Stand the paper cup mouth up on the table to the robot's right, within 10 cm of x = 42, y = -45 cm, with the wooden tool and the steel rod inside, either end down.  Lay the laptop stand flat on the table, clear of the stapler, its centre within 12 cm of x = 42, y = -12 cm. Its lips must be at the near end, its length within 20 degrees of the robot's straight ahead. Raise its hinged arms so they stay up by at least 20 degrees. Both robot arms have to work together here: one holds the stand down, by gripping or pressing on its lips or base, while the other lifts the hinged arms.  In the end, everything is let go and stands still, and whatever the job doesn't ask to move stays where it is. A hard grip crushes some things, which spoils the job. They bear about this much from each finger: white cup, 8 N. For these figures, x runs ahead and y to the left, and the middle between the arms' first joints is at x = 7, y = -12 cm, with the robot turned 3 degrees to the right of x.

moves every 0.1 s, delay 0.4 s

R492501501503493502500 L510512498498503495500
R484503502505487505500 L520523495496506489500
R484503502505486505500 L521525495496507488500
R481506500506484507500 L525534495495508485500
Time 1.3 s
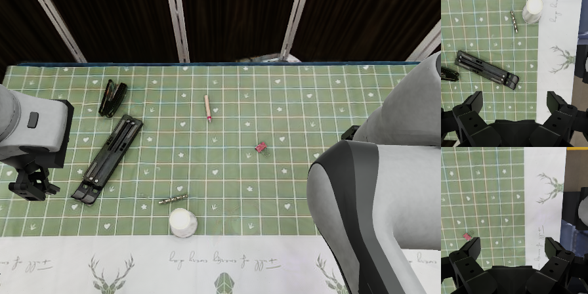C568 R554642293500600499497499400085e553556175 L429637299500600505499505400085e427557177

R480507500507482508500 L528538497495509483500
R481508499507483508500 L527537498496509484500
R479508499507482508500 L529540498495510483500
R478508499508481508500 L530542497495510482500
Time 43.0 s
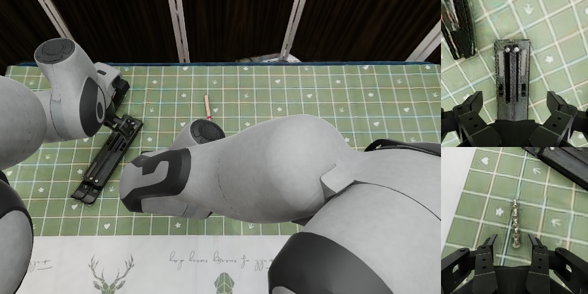C568 R459711306458590491478499598040e535568261 L428699345500600500591500457085e437560256

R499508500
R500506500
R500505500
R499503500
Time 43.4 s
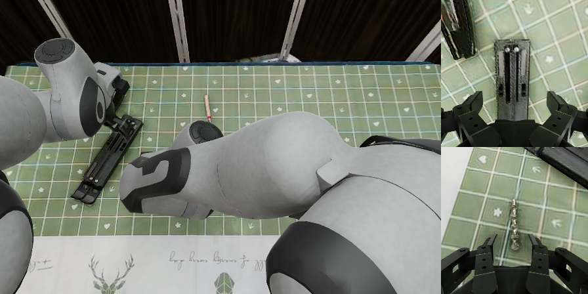C568 R458712306458590491478499598040e535570262 L428699345500600500591500457085e437560256

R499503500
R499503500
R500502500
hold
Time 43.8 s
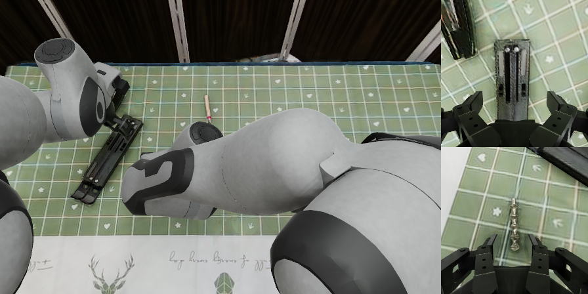C568 R458713306458590491478499598040e536571264 L428699345500600500591500457085e437560256

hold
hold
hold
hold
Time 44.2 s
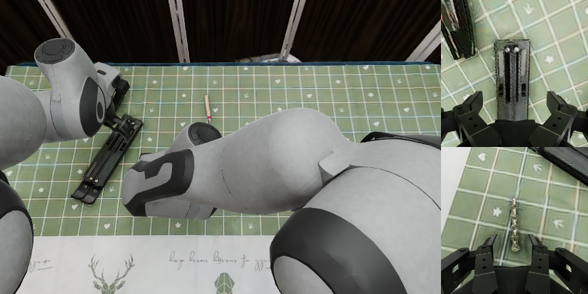C568 R458714306458591491478500597040e536571264 L428699345500600500591500457085e437560256

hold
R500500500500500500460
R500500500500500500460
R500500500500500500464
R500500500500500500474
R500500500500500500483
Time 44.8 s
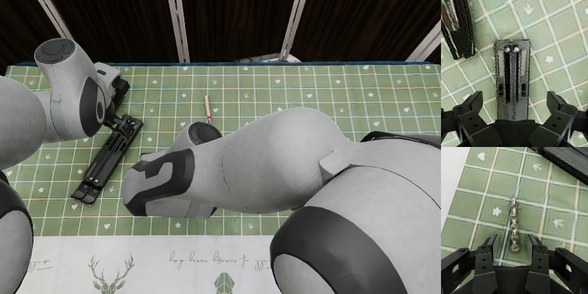C568 R458714307458590491478500597032e536571264 L428699345500600500591500457085e437560256

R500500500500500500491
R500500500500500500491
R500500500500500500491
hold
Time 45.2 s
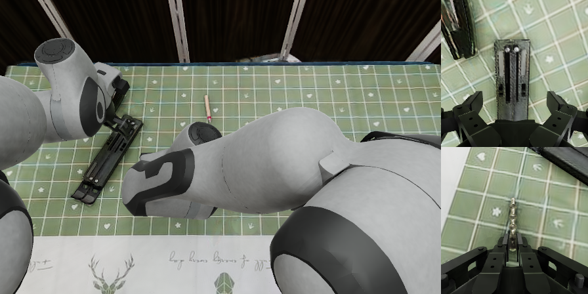C568 R458713307458590491478500597009e537571264 L428699345500600500591500457085e437560256

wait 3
R503485500
R506470500499500499491
R522460500497505493491
R538453498494510487491
R550455495493513484491
R556459492493513482491
R551465489494512484491
R550469488493512484491
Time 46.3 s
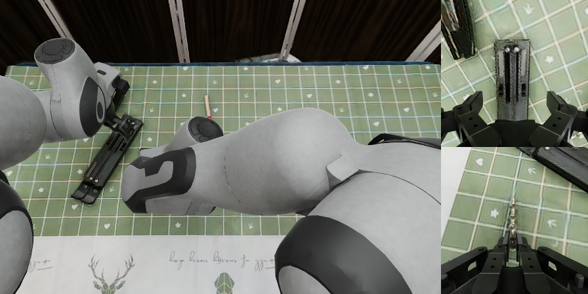C568 R460708309460591491482502598009e537567259 L428699345500600500591500457085e437560256

R549470488493512484491
R546472489493511486491
R546471490494512486491
R548471490493512485491
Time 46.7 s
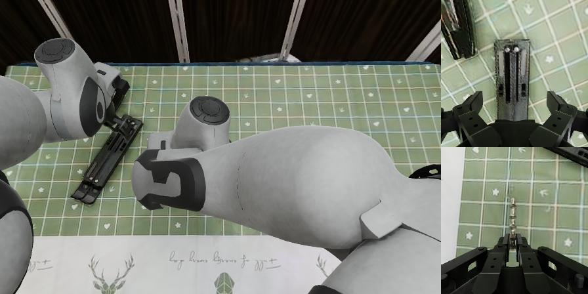C568 R475698310475596489497511599009e539559247 L428699345500600500591500457085e437560256

R544472490494512486491
R545472490494512486491
R546472491493513485491
R544474491494512486491
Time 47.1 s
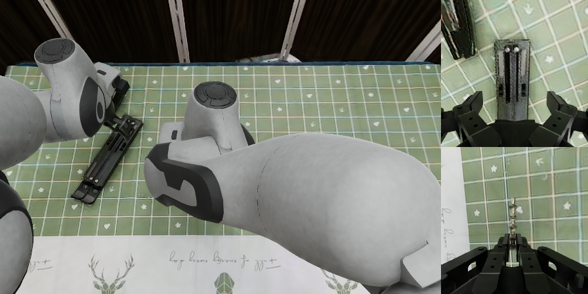C568 R488692310487598485511516598009e541555241 L428699345500600500591500457085e437560256

R545474493493512486491
R547475494493513486491
R543477495493512487491
R545478496493512487491
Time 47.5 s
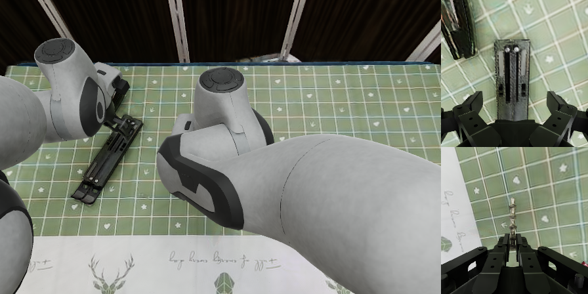C568 R500687309499598481525519595009e543553236 L428699345500600500591500457085e437560256

R546478496493513486491
R542480495493512487491
R543481495493512487491
R545481495493512486491
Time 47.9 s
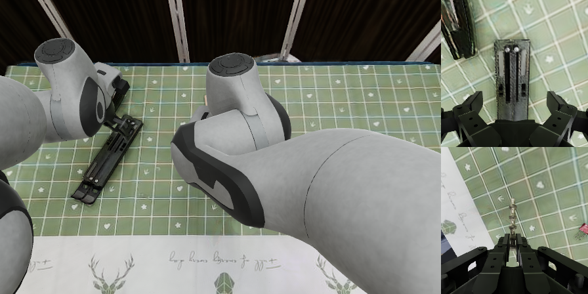C568 R511683309507597476537520591009e545552235 L428699345500600500591500457085e437560256

R542483496493512487491
R543485496493512487491
R545487497492513486491
R542490497492512487491
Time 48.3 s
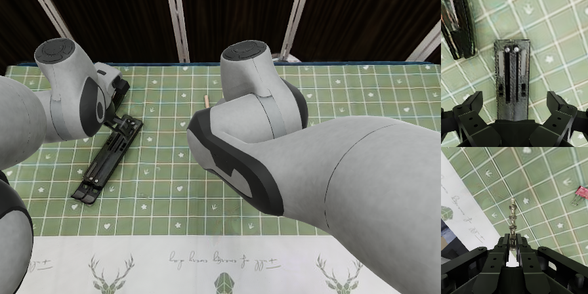C568 R524679309517594469550519584009e546552235 L428699345500600500591500457085e437560256

R543492498492513487491
R544493498492513486491
R541494498492512487491
R543494498492513487491
